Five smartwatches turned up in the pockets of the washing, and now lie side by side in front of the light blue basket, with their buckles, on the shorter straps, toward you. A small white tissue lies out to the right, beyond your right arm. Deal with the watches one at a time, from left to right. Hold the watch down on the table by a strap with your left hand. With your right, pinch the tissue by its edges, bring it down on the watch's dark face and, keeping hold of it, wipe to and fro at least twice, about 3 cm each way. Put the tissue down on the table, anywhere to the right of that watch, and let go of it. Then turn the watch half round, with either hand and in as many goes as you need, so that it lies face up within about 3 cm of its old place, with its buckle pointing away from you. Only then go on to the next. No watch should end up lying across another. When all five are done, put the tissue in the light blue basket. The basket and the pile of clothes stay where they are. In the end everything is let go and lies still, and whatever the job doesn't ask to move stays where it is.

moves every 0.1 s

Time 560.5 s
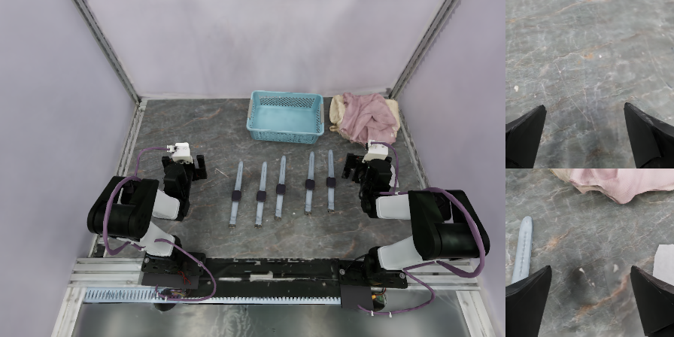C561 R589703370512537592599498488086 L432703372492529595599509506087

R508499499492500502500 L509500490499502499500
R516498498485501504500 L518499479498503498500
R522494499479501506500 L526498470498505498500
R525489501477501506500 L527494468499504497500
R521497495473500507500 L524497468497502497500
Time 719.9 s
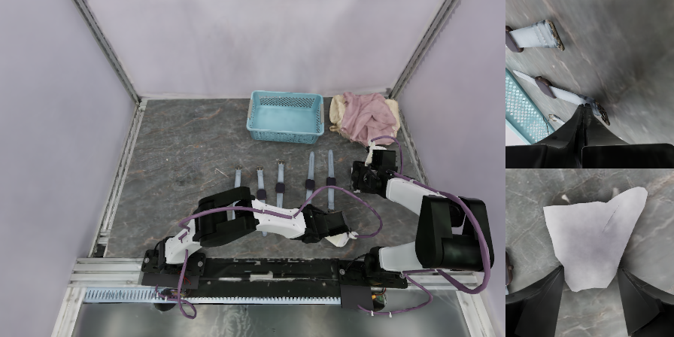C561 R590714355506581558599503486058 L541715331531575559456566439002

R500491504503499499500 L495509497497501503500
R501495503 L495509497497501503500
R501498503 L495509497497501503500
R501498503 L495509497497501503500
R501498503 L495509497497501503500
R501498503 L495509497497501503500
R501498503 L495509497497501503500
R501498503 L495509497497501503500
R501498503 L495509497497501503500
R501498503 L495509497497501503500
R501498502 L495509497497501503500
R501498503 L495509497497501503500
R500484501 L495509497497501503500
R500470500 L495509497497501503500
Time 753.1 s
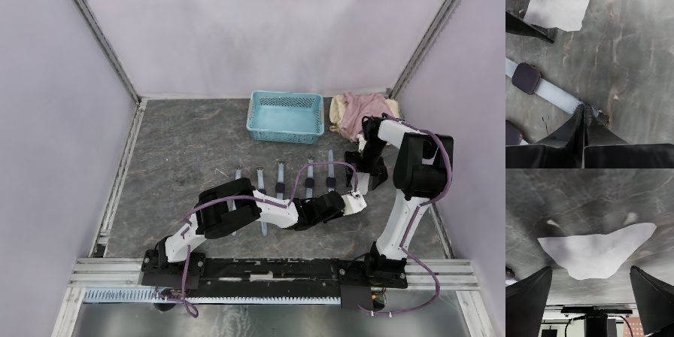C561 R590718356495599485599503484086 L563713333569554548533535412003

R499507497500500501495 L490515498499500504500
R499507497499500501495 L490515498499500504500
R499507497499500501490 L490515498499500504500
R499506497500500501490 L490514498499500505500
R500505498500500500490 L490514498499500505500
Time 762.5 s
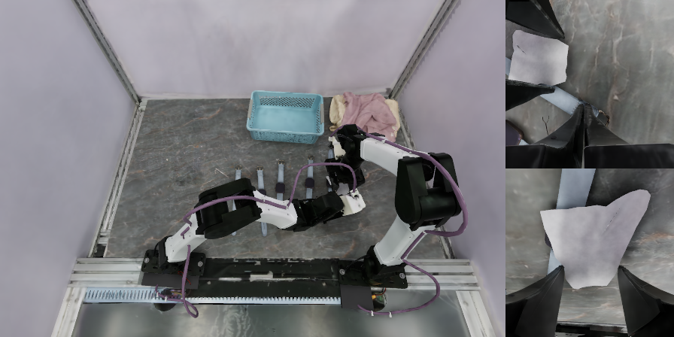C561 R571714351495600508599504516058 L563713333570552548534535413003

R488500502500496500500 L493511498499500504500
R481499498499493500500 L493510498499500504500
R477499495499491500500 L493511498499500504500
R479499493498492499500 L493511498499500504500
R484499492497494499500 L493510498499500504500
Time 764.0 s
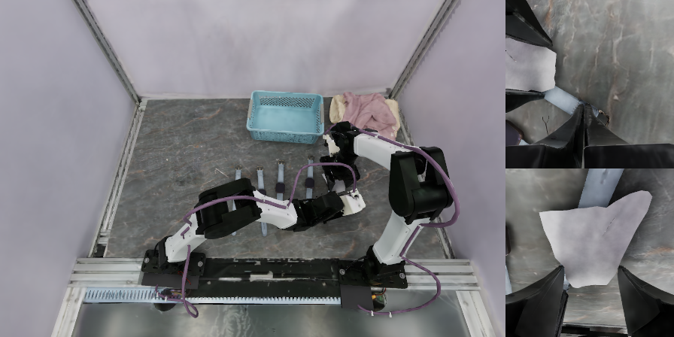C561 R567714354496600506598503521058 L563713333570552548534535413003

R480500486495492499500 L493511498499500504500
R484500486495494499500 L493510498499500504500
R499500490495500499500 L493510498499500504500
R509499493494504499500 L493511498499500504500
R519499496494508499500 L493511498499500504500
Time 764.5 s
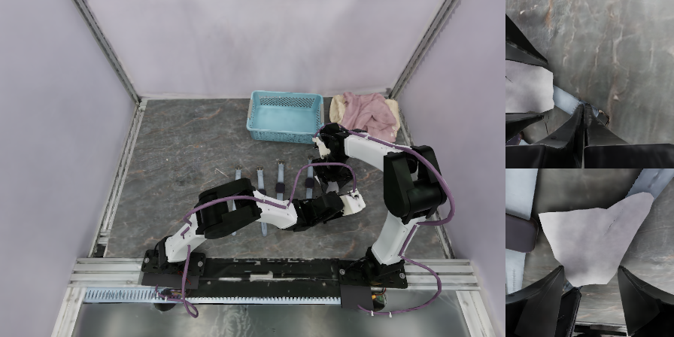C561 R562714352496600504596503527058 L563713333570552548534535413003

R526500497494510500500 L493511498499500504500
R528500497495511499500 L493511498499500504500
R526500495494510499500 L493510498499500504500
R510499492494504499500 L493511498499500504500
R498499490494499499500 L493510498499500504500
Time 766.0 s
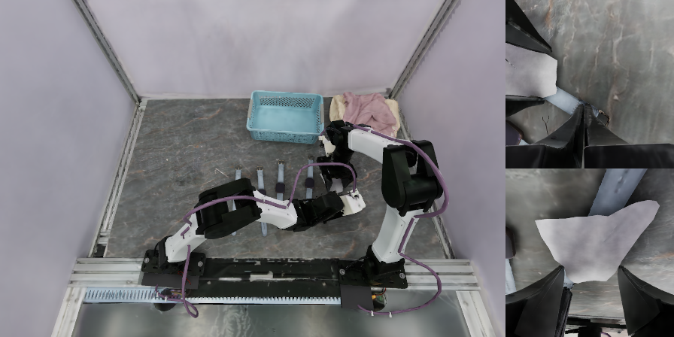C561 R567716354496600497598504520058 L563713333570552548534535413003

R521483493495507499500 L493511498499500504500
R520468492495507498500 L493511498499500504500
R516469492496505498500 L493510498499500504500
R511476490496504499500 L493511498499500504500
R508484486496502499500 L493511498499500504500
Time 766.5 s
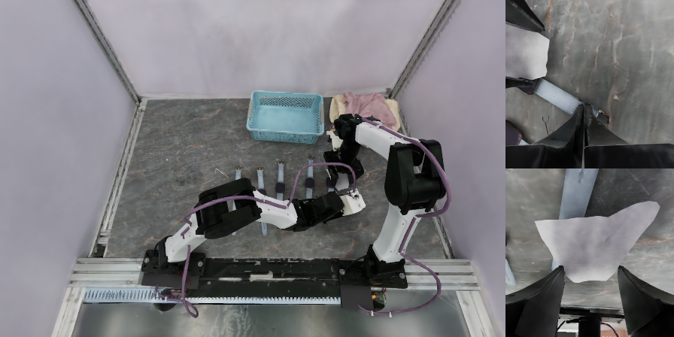C561 R571711355497600495599504515058 L563713333570552548534535413003

R507487487497502499500 L493511498499500504500
R507488490 L493511498499500504500
R506488492 L493511498499500504500
R506490493 L493511498499500504500
R504493495 L493510498499500504500
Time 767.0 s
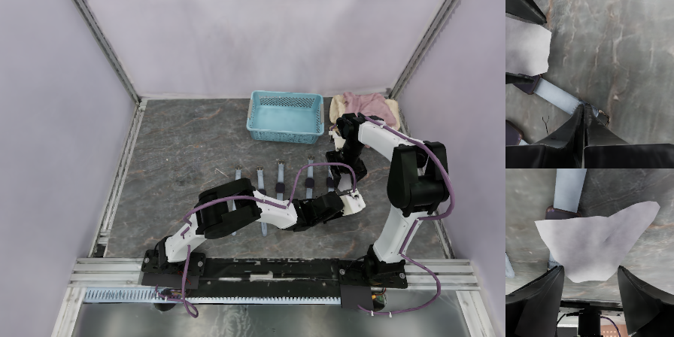C561 R572708353497600494599504514058 L563713333570552548534535413003

R502498496 L493510498499500504500
R501502497 L493511498499500504500
R500502498 L493511498499500504500
R500503499 L493511498499500504500
R500502499 L493511497499500504500
R500503499 L493511497499500504500
R500502499 L493511498499500504500
R500502499 L493511498499500504500
R500502499 L493511498499500504500
R500502500 L493511498499500504500
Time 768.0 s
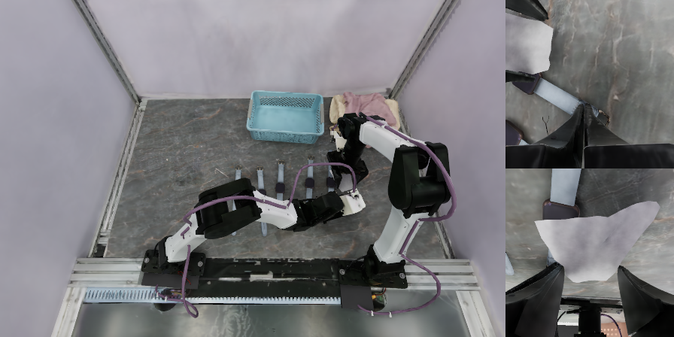C561 R572707352497600493599504513058 L563713333570552548534535413003

L493510498499500504500
L493511498499500504500
L493511498499500504500
R508499501501504500500 L495496498499500504500
R516498502502508500500 L497481499499500504500
R523496503503511500500 L499468500499500504500
R530500505505514500500 L499469500499500503500
R532503507506516500500 L502470501
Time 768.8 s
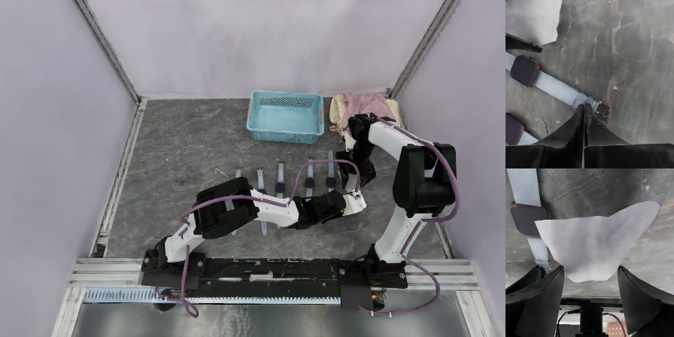C561 R580708351497600493600503501058 L560713332566560546530535411003

R533511508506514500500 L507469503502500496500
R532517510506511500500 L510469504502500494500
R522519510506506500500 L511468504503499493500
R514520510504502499500 L511468504503499492500
R506518509503499500500 L498465504503498493500
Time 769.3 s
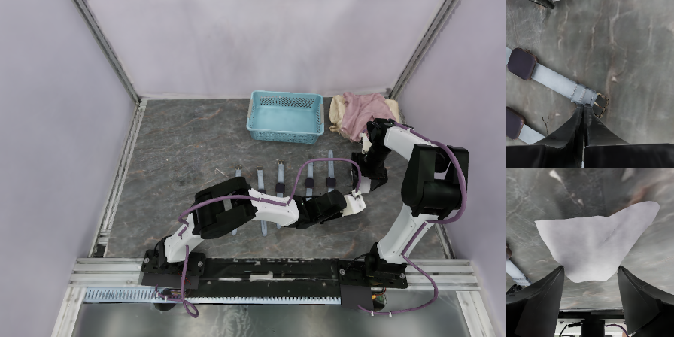C561 R590713352496600498599503487058 L558713331563564545528535411003

R503516508502498500500 L486462505504497494500
R501513505 L476459506504497494500
R501510504 L476452508506496491500
R501508504 L479448511507495489500
R501507502 L479450514508495489500
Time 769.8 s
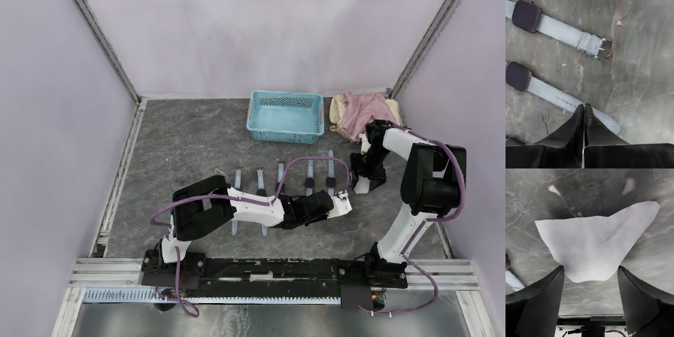C561 R590715353497600499599503487058 L543710328557570544526535410003

R501507502 L477454516508494490500
R501506501 L476458516508494491500
R501505501499498500529 L475462515508494491500
R501503501500498500529 L475465515508495491500
R500488501500500500522 L474468515508495491500
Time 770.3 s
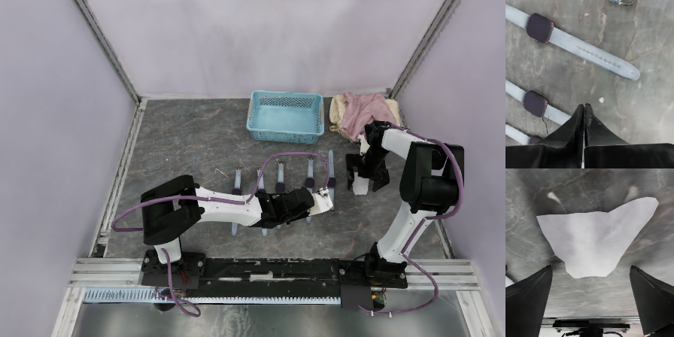C561 R591717353496600498599503489085 L526705328552572547529537412003

R500475501501502500500 L474469516508495492500
R492469503501510500500 L474470516509495492540
R484465507502517500500 L475471515509496492540
R474469509503524499500 L474473515509496493540
R467476509504527499500 L474474515509496493540
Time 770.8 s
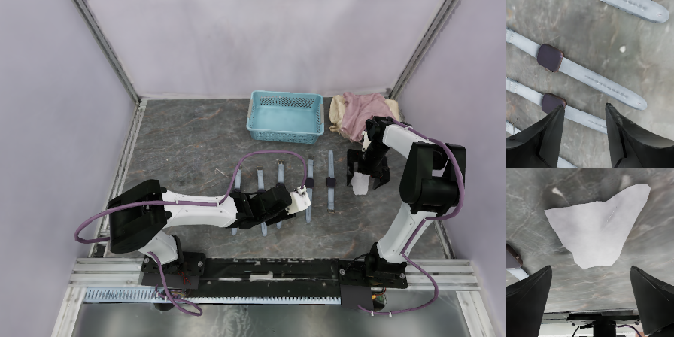C561 R588712355497600498597503476086 L509703328546574549531539413054

R461482509503528500500 L474475516509496493540
R461486510503529500500 L473477515509496494524
R462487512504531500495 L473477515509496494505
R462488513504531500495 L473478515509496494500
R461489514504531500490 L472479515509496495500
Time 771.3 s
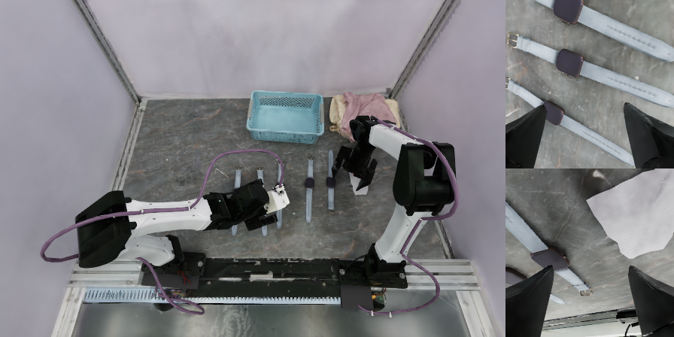C561 R576712356498600499586501449081 L492701328541575552533541415086

R461490516505531500490 L472480515509497495500
R472490514505525500490 L472481514509497496500
R482491513504517500494 L472482513509498496500
R491491511504511501500 L472483512508498497500
R494491510504507501500 L472484512508499497500
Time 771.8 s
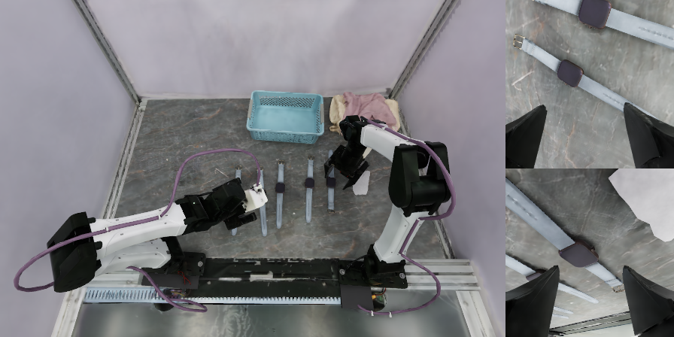C561 R569712357499600501574501433069 L475700329535575556536544418086

R495491509504505501500 L474485512508499497500
R495491509503504501500 L478486511508500497500
R496491508503503500500 L485486511507501497500
R496492506 L496486512507502496500
R497495500 L500486513507502496500
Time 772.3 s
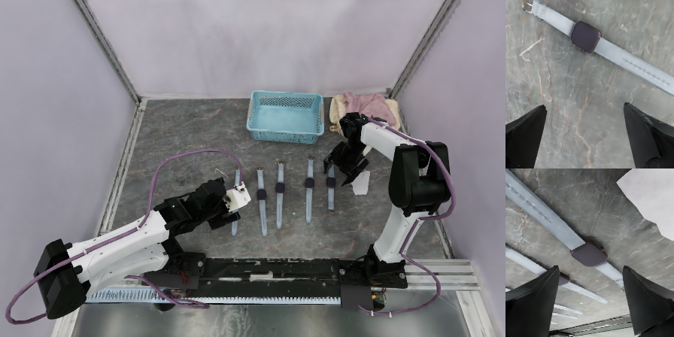C561 R568710360499600504571503430069 L462700329530576557537546419086

R498497498 L502486513508502495500
R500497498 L501485514508501495500
R501497498 L502484514509501494500
R501497498 L504484515509501494500
R501498499 L504485515509501494500
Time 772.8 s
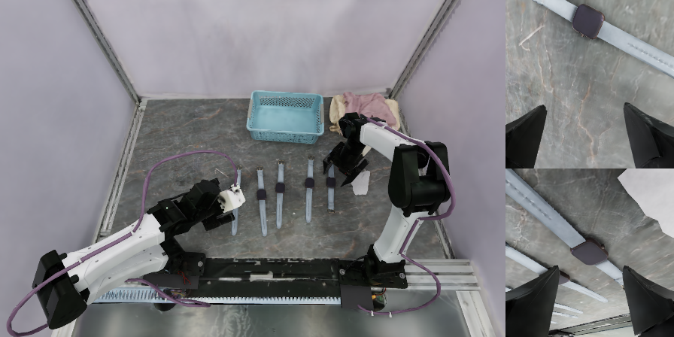C561 R567710359499600503571503429069 L458700328529577557536546419086

R501498500 L504485516509501494500
L505484516509501494500
L508484516509501494500
L511484516509502494500
L513484517509502494500
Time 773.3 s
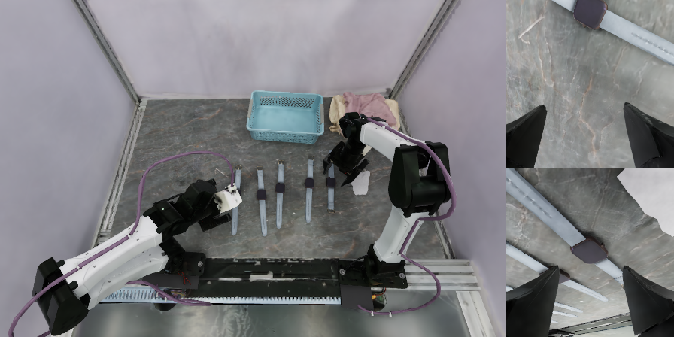C561 R567710359499600503571503430069 L455700327528578556536546419086

L513483517509501493500
L513483518509501493500
L514483518510501493500
L514483518510501493500
L514483517509501493500
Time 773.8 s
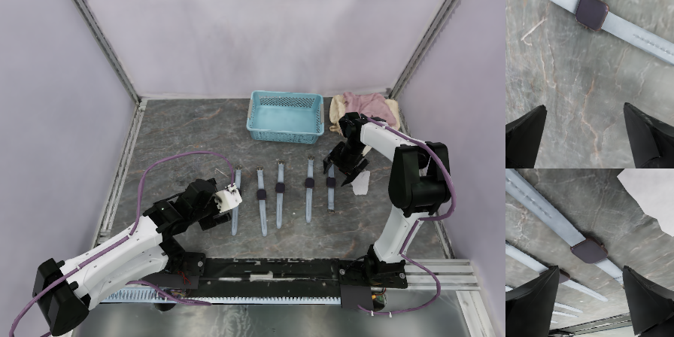C561 R568710359499600503571503430069 L456700329529577557535547419086

L513485515508500493500
L511487512507500494500
L509489509505499495500
L506492506504499497500
L503495504
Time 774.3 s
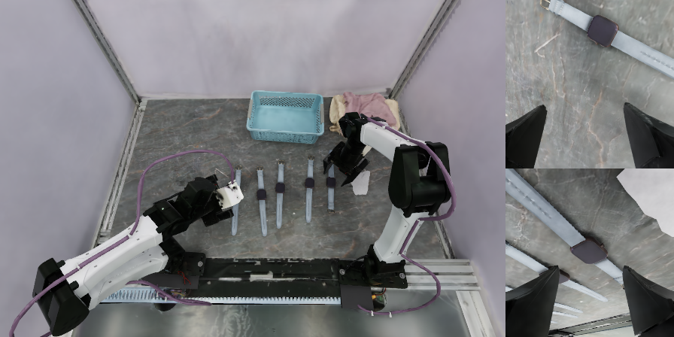C561 R568710359499600503571503430069 L458697332533572562537550422086

L501497502
hold
hold
hold
R498509499
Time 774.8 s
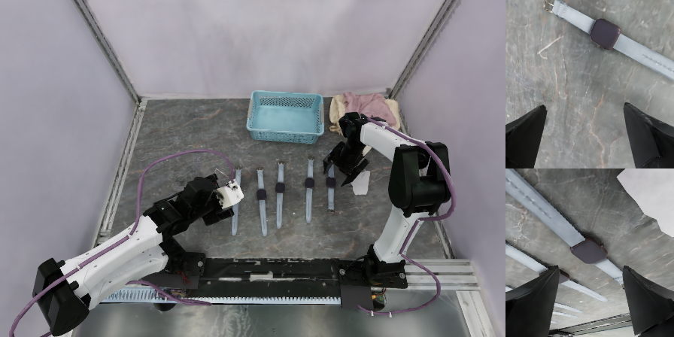C561 R568710359499600503571503430069 L458697332533571562538551423086

R495518499
R495523499
R496526497
R497525496
R498524496
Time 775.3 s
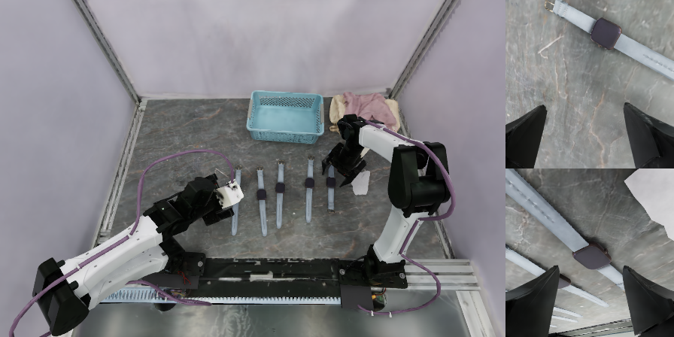C561 R567712360499600506572505430069 L458697332532571563538551423086

R498522496
R499521495497500500500
R499520493496500500500
R499520492496500500500
R499519492496501500500
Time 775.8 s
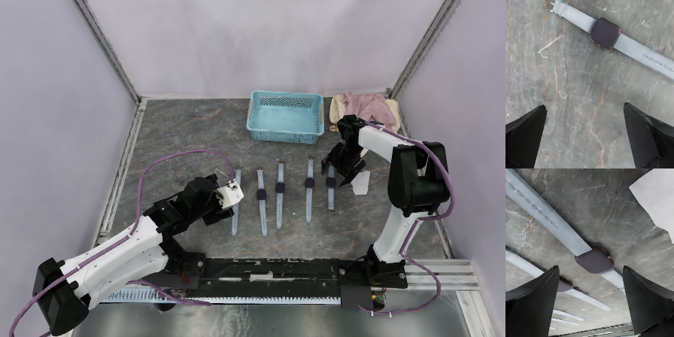C561 R567713361499600507572506430069 L458697332532571563538551423086

R499518492495501500500
R499515493496500500493
R498509497498500500493
R498503499500500501486
R499500501500500501486
